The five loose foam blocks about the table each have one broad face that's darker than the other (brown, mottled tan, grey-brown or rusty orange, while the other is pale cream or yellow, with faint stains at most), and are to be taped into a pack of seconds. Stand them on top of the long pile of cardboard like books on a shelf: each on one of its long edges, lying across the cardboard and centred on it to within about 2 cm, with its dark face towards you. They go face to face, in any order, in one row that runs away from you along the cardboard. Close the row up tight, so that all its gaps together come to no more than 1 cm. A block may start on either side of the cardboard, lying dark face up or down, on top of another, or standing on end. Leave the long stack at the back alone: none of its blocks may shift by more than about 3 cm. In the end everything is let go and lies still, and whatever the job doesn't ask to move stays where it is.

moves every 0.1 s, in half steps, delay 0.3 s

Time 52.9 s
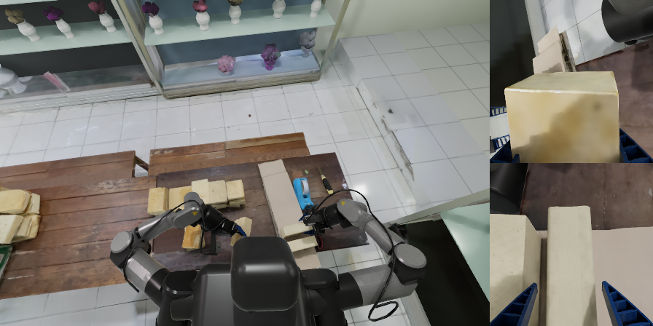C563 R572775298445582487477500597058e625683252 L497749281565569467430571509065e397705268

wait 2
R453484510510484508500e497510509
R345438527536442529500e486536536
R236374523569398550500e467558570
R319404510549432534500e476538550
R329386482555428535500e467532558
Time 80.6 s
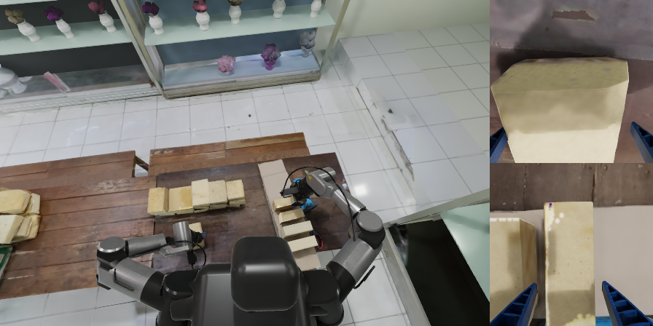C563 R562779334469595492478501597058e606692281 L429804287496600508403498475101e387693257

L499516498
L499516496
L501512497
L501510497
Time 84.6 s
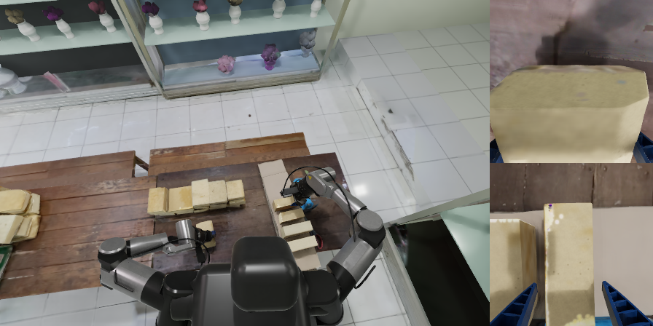C563 R562779334469595492478500597058e606691282 L460797289526596508406527479090e389700258

L666346521505498432490e528566488
L614368520505496446490e523552487
L559416513502496467490e515532490
L521466505501498487490e507514496
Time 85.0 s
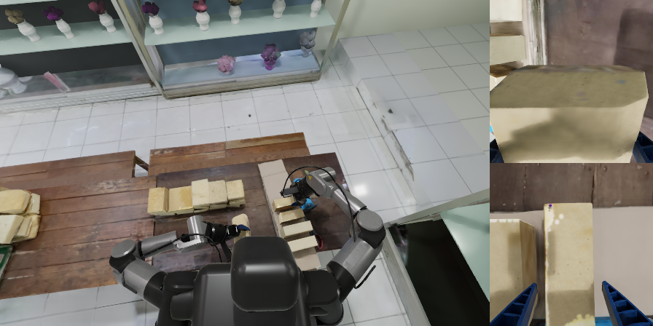C563 R562779334469595492478500597058e606691282 L505769292572569511433572482090e394713257

L504494502
hold
hold
hold
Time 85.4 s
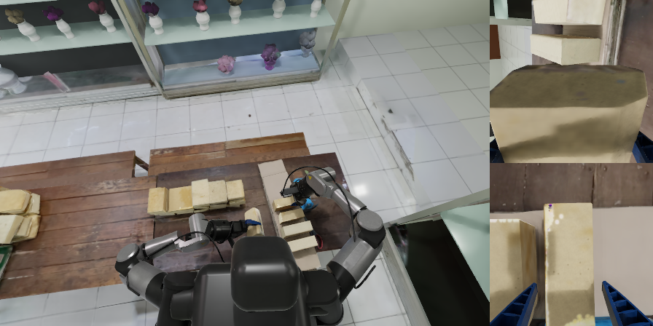C563 R562779334469595492478500597058e606691282 L512758294581558512445581482090e397719256

R494496499501496502500e500500500
R479488495503486505500e500498500
R460476491505474511500e498496501
R444464485507462514500e498496504
R431454479512454518500e498494504
R421444471513446523500e498492504
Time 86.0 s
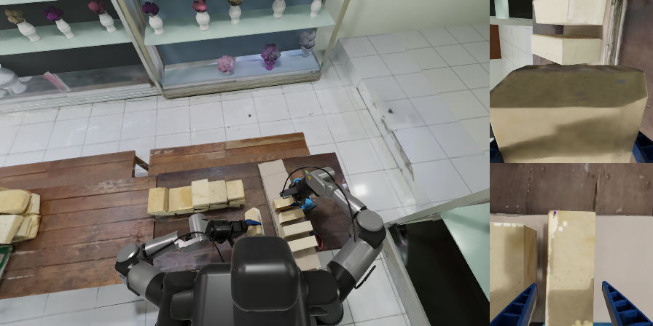C563 R558777333466594491467497595058e606690282 L512758294581558513445581482090e397719256

R422438466516440523500e498492504
R420432460519436525500e498492504
R422430451521434527500e498492504
R429430449521436527500e498492504
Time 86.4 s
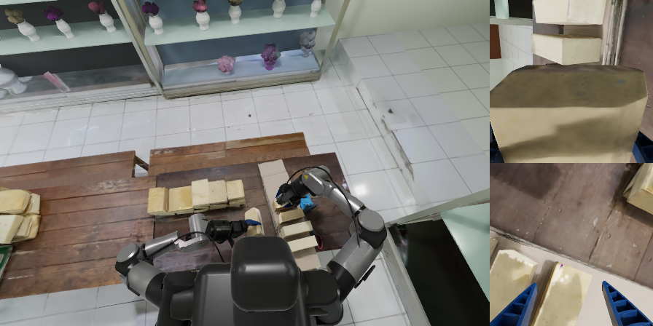C563 R541765326456588483431479569058e606689283 L512758294581558513445581482090e397719256

R439434449521438527500e498492504
R448440451521444524500e498492504
R456446452519450521500e498494504
R467454457515458519500e498494504
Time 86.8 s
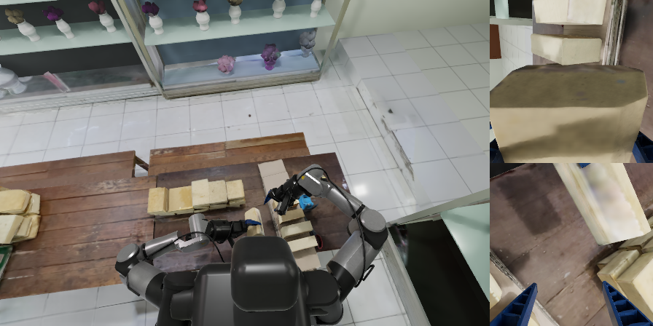C563 R528752316449582475415458531058e606687283 L512758294581558513445581482090e397719256

R477466470512470514500e497496502
R488482482507482507500e498498501
R496492493502494503500e498500501
hold
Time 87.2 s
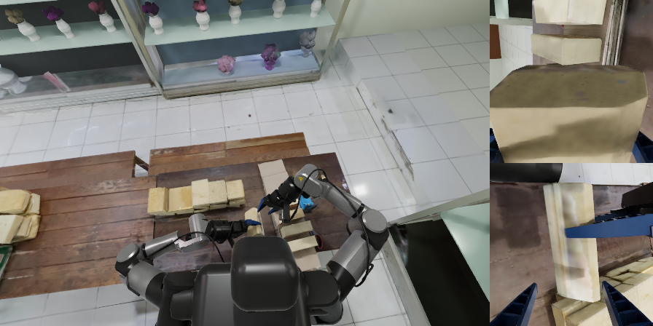C563 R521743308447579468417444499058e605686283 L512758294581558513445581482090e397719256

hold
hold
hold
R499502498500500500506
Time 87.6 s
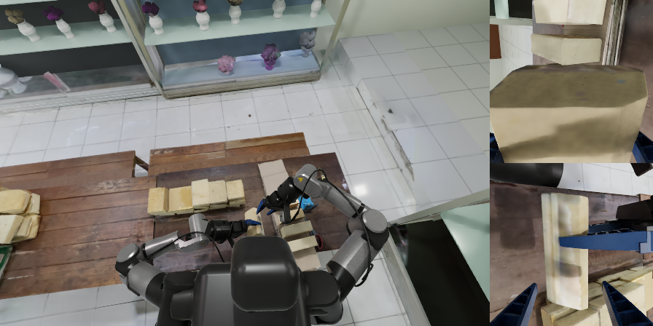C563 R520742307447579468418443496058e605686283 L512758294581558513445581482090e397719256

R499506498498500501506
R495514496499500503515
R492520496501500504512e503496498
R489524491499500503509e502494499
R489524491
R486524490
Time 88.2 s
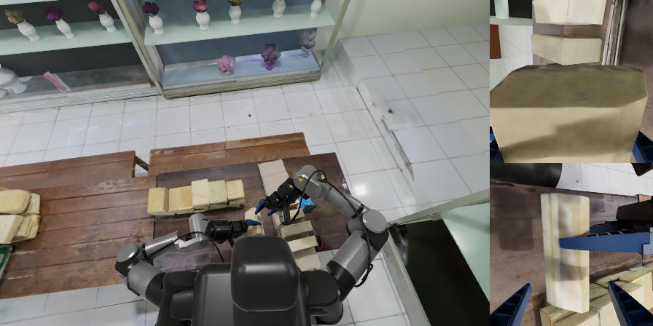C563 R519744306445577467419441496074e605687283 L512758294581558513445581482090e397719256

R489520491
R489520491
R486522490
R485524488
